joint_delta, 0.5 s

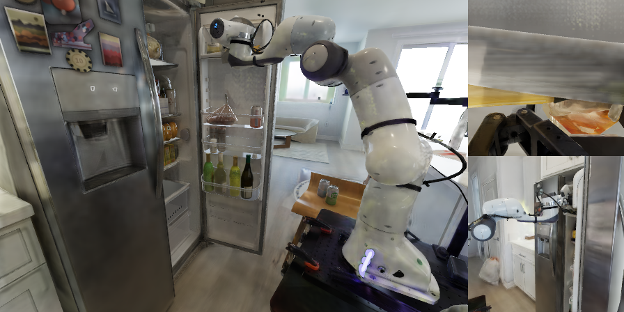R joints -14 30 7 -51 -94 117 74, 745 -344 1520, 30 -95 5, 95 29 -10, 78. Camera 80 633 1254, 55 -78 -30, -81 -58 2

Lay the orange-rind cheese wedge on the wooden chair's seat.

R501510500518501502493501
